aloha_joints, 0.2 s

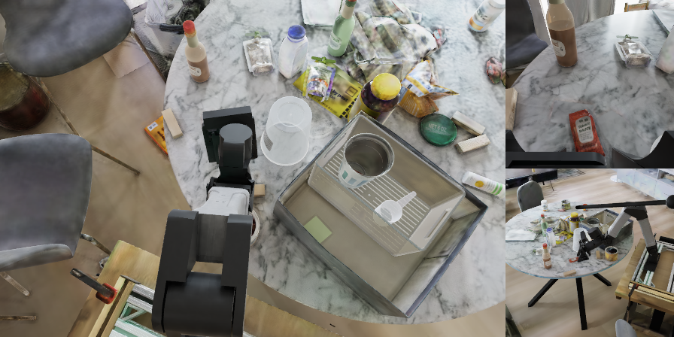R joints 18 113 51 33 -12 -6, 444 177 11, 74 46 -49, 52 -85 0, 58. Camera 143 -5 749, 32 14 -94, 39 -92 0
[0.317, 1.978, 0.882, 0.576, -0.206, -0.113, 0.78]

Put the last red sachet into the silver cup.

[0.326, 2.009, 0.897, 0.617, -0.196, -0.095, 0.78]
